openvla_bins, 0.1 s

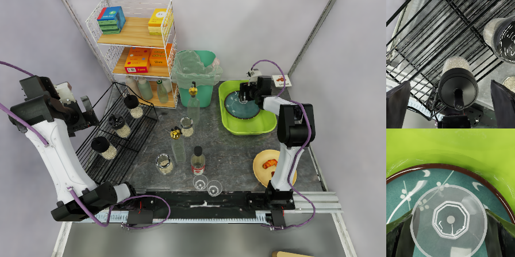R 297 -200 1022, -20 -45 87, 97 -21 12, 63. L -389 -5 637, -22 0 98, 90 -39 20, 82. Camera 859, -2 -50 -86

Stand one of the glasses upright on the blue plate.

128 130 129 127 128 128 64 128 128 128 128 128 128 255
